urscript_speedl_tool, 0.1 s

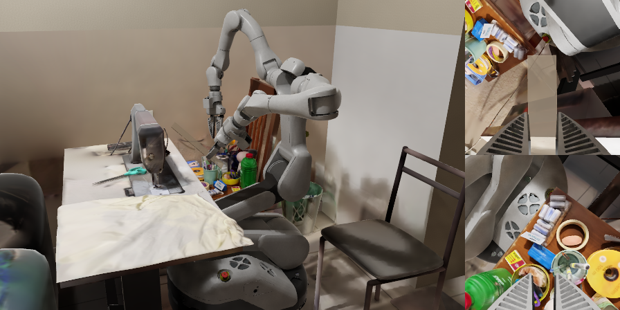R -91 678 2159, 2 96 -27, -88 14 46, 24. L -95 616 1705, -49 72 49, -34 36 -87, 32. Camera 974, 0 34 94, 100 0 0

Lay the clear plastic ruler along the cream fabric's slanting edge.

speedl(in_tool([0.003, 0.004, 0.013, 0.00, 0.00, -0.02]), a=5) # right
rq_move(205) # right
speedl(in_tool([0.001, 0.054, -0.033, -0.06, 0.05, 0.13]), a=5) # left
rq_move(199) # left
